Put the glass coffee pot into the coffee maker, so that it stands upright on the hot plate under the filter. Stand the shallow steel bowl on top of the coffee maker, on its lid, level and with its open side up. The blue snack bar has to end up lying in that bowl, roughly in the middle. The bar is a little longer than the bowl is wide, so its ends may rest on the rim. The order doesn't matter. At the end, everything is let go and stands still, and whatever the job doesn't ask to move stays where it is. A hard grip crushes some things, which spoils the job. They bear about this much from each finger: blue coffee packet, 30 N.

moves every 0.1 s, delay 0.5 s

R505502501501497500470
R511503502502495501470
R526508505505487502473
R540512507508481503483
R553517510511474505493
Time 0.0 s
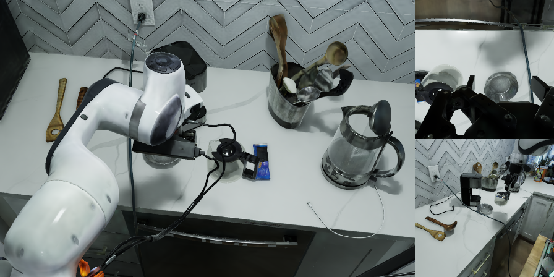C553 R476722402494600508401493512088e439647284

R558519513513469506500
R561520515514466507500
R562518518515465506500
R563516521515464506500
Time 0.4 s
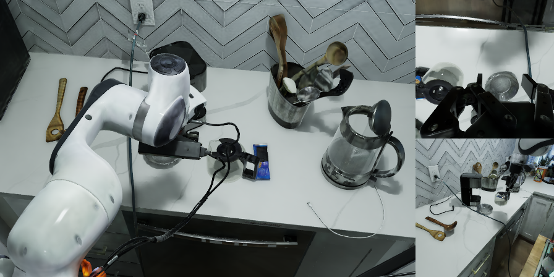C553 R481723403493599510400493503057e441647285

R565515523515464505500
R567516523514464504500
R567516522513463504500
R568517522513463504500
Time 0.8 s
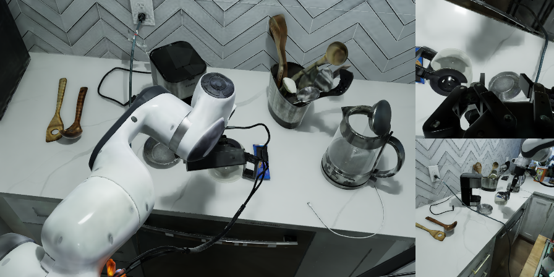C553 R498730404482596519405487471058e447647291

R570519523513462503500
R566525523511465502500
R561531523510467502500
R541531520506476501500
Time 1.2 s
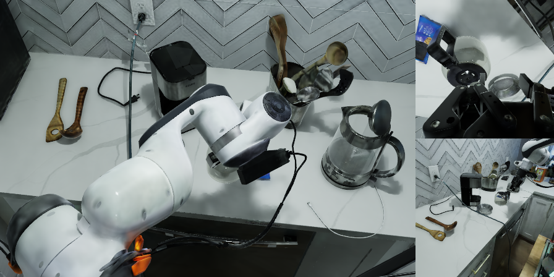C553 R516735407468591526421490439058e454648308

R523526517504483501500
R510513513502490501500
R503499510502494501500
R502490506503497501500
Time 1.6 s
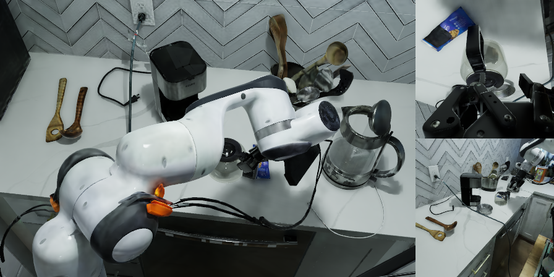C553 R533741411456586526446498416058e461655332

R502488504503498502500
R501489502503498502500
R500491501503499502500
R501494502503499502500
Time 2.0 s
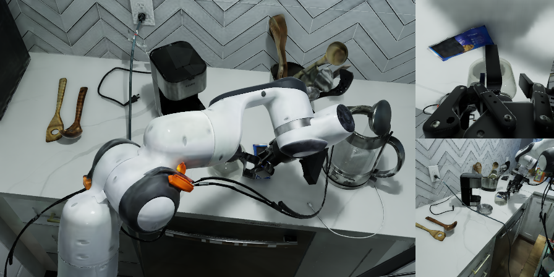C553 R538751414453586520457498410058e468663345

R500497502
hold
hold
hold
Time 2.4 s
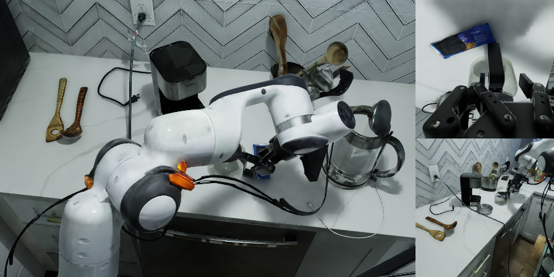C553 R539748415453586521458499409058e469664345

hold
hold
hold
hold
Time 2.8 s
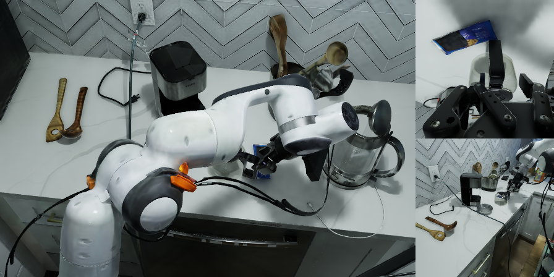C553 R539747415451584523458500409058e469664345

hold
hold
R499503501
R497507502
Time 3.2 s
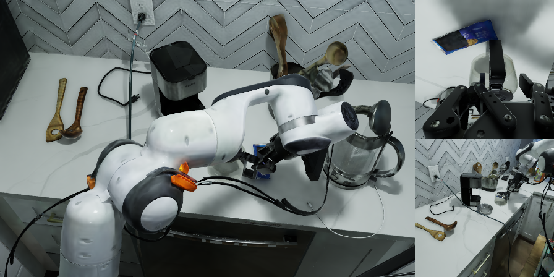C553 R539748415451584522459500409058e469664345

R493516505
R490522507499500499500
R489523507
R489523507
R490520506
R491517505
R492515504
R492513503
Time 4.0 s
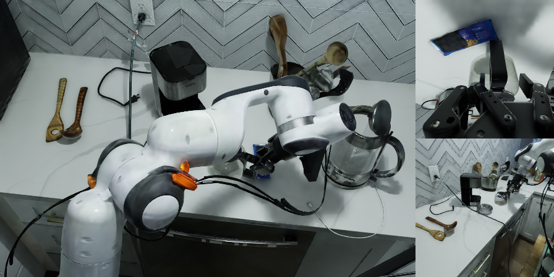C553 R537751417450584521459498409058e469665346

R493510502
R493510502
R493510502
R492511503
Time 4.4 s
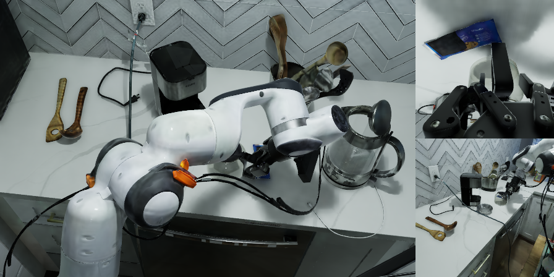C553 R535756418450584520459498409058e469666348

R493509502
R495507502
R496504501501500498460
R497503501501500498460
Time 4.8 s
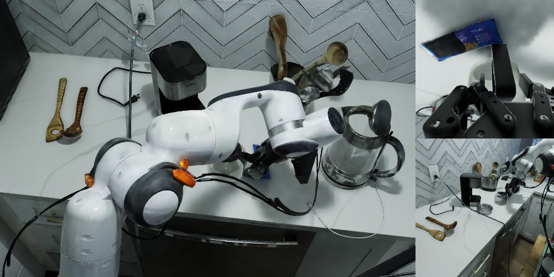C553 R534758419450584520459498409058e468666348

R497503501501500498460
R497503501501501498460
R497503500501501499465
R496501499501501499472
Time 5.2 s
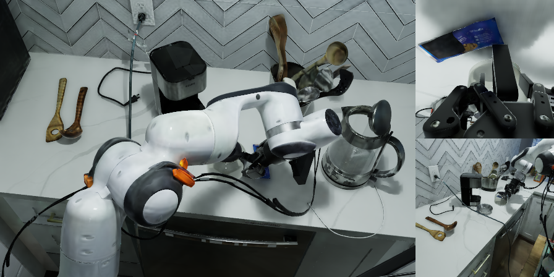C553 R533760419450584520459498409055e468666348

R496501499501501499472
R496501499501500499472
R496501499
R497501499
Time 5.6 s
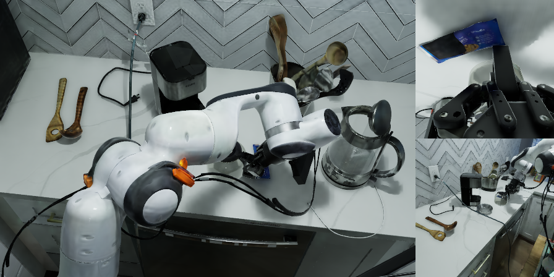C553 R533760420451585520459498409028e468665348

R499501498
hold
hold
hold
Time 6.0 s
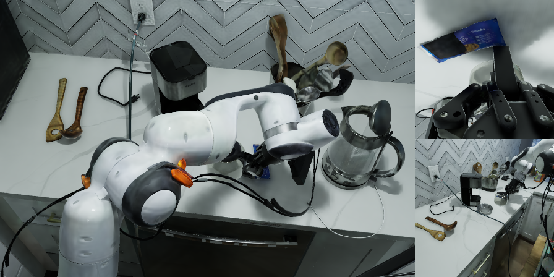C553 R532760420452585522459500409028e467665347

hold
hold
R500497499
R500493499
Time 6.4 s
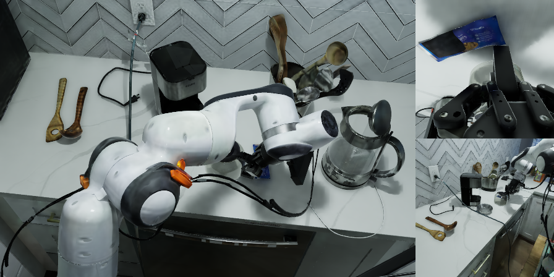C553 R532760420452585522459500409028e466664347

R495483501499504500490
R490473503500508501490
R481467506500517501490
R472462509500524501490
R465463511501529501490
R459465510502531503490
R457468508503531503490
R458471506503532504490
R462472505503529504490
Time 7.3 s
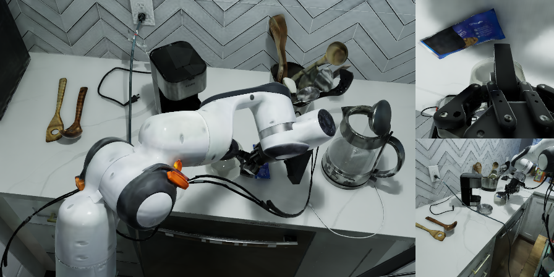C553 R529757422455585526449500414027e463660342

R466473505504526504490
R474474504504520503490
R483475503503515503490
R492477502503510503490
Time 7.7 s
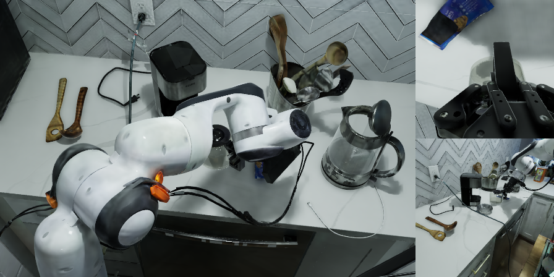C553 R520753426466586538427501432027e456652330

R499479502502507502490
R503480503502505501490
R504481504502504501490
R504481505502503501490
